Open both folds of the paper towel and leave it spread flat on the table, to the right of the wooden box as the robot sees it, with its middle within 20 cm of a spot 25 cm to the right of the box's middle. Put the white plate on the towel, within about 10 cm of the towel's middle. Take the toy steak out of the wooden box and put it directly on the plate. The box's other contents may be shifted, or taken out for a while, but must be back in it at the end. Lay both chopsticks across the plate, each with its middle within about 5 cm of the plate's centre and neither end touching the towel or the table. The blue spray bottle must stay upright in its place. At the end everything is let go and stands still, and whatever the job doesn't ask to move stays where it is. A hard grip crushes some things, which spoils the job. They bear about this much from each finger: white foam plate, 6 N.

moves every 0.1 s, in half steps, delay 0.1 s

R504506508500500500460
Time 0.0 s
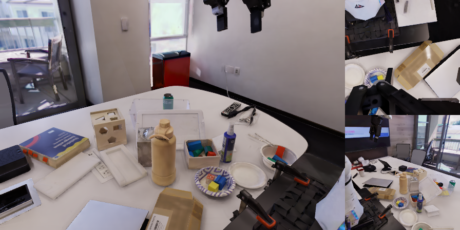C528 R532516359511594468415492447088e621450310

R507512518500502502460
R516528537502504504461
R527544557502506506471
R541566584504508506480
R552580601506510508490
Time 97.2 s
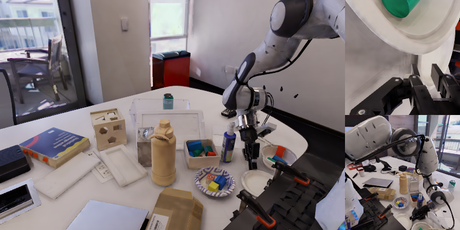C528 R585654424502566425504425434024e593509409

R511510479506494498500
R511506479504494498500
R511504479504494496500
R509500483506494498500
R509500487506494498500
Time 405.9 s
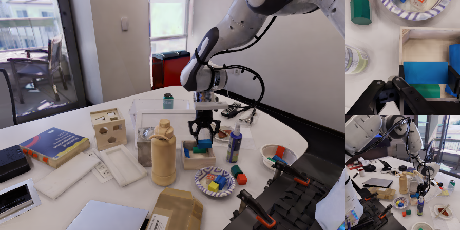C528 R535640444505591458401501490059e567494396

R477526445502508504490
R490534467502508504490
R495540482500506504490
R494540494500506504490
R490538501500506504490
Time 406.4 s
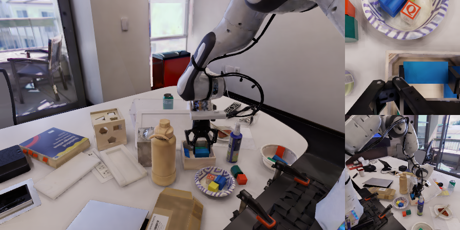C528 R533646435505591459400502491059e565493394

R486532505502506504490
R484524509502506504490
R483514511502506506490
R481508511500506506490
R481506511500504506514
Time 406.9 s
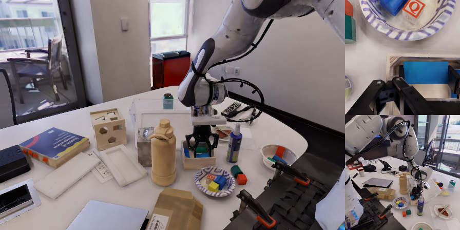C528 R534650434505591459400502491059e564496395

R481504511500504506508
R483504511500504504508
R486506509
R492506506
R496504502
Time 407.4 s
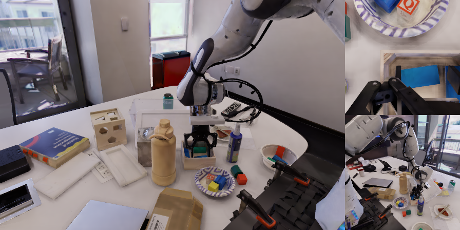C528 R532650435504591459400501493066e564497396

hold
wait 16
R502492498
R502488498
R502470498
R504456498
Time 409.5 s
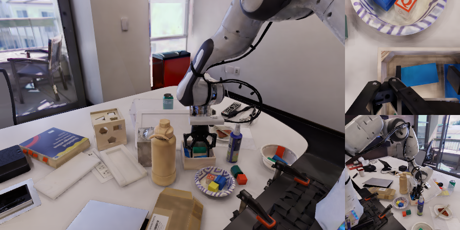C528 R531651436503591459400500493066e564497396

R510436491502508500500
R515420485504516498500
R532416470510540495500
R548416459516560493500
R569430446524586491522
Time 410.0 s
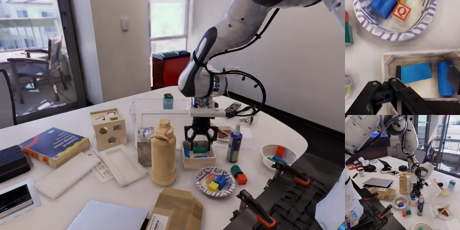C528 R531641435499592461400500502066e566488392

R584442433527604486522
R600458426529616480519
R612470426527622476510
R618486431525624473500
R621498439522624469500
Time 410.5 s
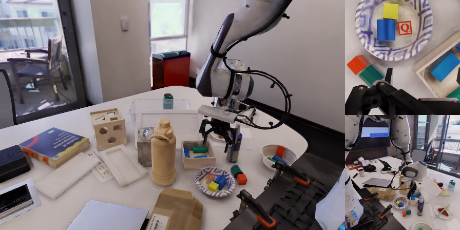C528 R546635427487597481422502563088e572473383

R609506450520614469500
R598510458518604471500
R573506474515580477500
R553504485513562483500
R532502498509538489500
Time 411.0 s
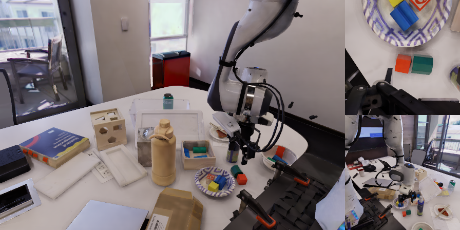C528 R564637417497600496476503597088e570470380

R516502505508524494500
R506502508506514496500
R502504508504508496500
R500504506504506498500
R500504506504506498500
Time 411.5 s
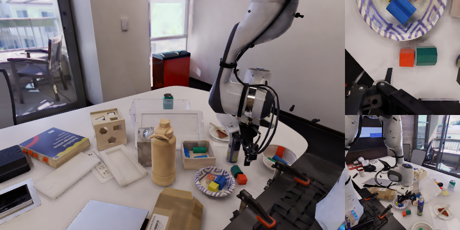C528 R567636416499600498487502599088e570470379

R500504506504504498500
R500504504
hold
hold
hold
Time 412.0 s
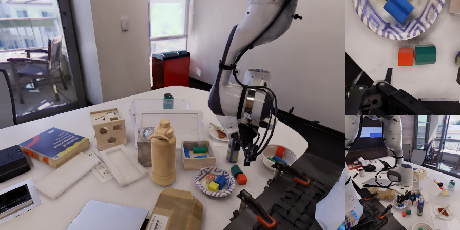C528 R568637417500600500489500599088e569471380

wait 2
R500510504
R500522504
R504550504
R508574506
R512582505
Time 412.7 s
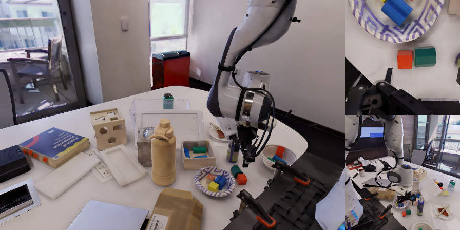C528 R567639417500600501490499600088e571473383

R512584505
R508572506
R502558506
R500542506
R498532504500494500500
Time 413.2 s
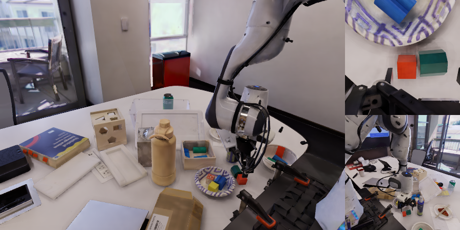C528 R569652417500600500492500600088e575485394

R500524500500494500500
R500520498500494500500
R502520498498492500500
R504522498498492500500
R504520500498492500500
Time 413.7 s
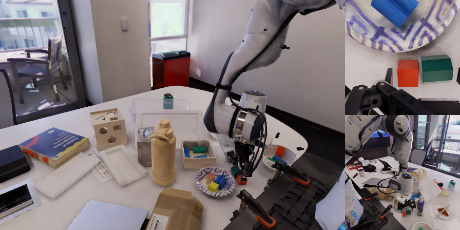C528 R568655417500600500492500600088e576489397

R504518502500492500500
R504512502500492500500
R504508502500492502500
R504506502500492502500
R504504502500492502500
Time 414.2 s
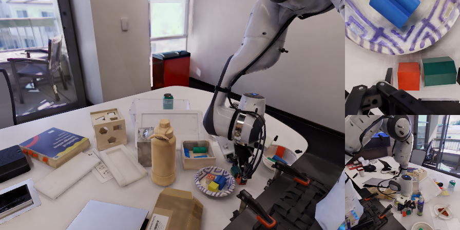C528 R568657417500600500492500600088e576491399

R504504502498492500500e504502502
R504504500498494500500e498500500
hold
hold
hold
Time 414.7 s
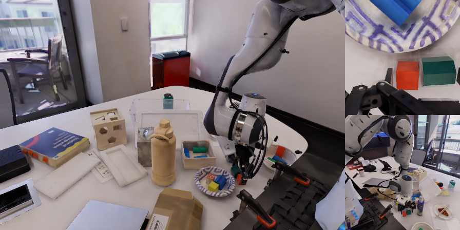C528 R568658417500600500489500599088e577492399

hold
R500500498498500500464
R498498498500500500464
R498498500500500500467
R498498500500500500477
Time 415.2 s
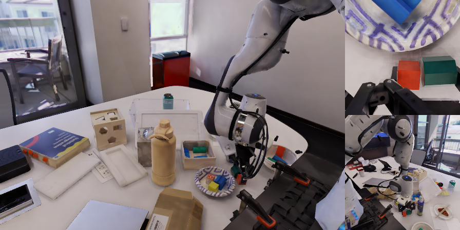C528 R569658417500600499489501599072e577492399

R498498498500500500485
R498498498500500500485
R498498498500500500485
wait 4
R500492498
R500486500
R500466500
R500448500
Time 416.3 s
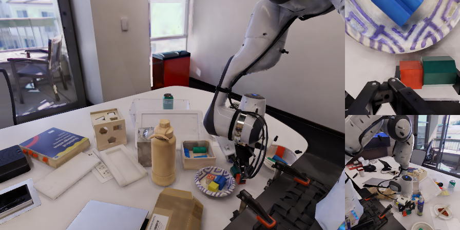C528 R568658417500600499488501599068e576491398

R494416502
R490392501
R484376499
R478372495
R481390489
